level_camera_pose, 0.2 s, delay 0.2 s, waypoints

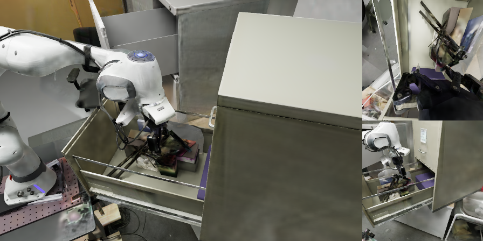R -77 649 523, 10 99 -5, 21 3 98, 85. Camera 1022, -1 71 70, 100 1 0
R481662381510599495521503598085

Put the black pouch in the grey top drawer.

R485675382509599508525490596065
